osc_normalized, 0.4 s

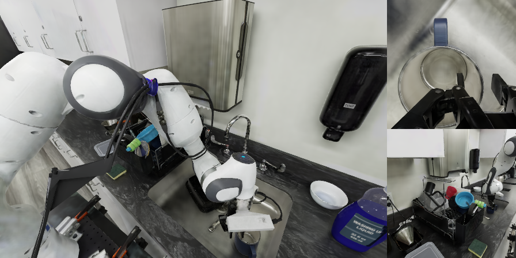R 413 -428 -68, -14 -10 -99, -54 84 -1, 40. Camera 67 -469 605, 72 46 -52, 53 -85 -3

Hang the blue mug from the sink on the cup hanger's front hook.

[-0.002, -0.003, -0.002, 0.003, 0.001, 0.000, 0.99]
